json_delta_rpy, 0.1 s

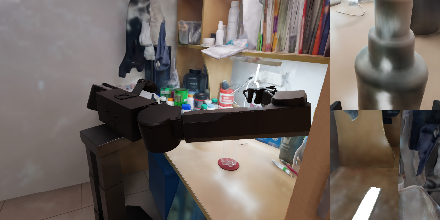R 695 -208 290, 45 89 -4, -89 45 -2, 90. L 569 207 34, 41 -89 -21, -91 -41 -3, 72. Base. Camera -250 -631 540, 62 70 -34, 75 -66 0

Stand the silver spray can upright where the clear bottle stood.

{"right": {"grip": 0.91}, "left": {"position": {"x": -2.1, "y": -0.7, "z": 0.1}, "rotation": {"roll": 0.0, "pitch": 0.5, "yaw": -0.5}, "grip": 0.73}}
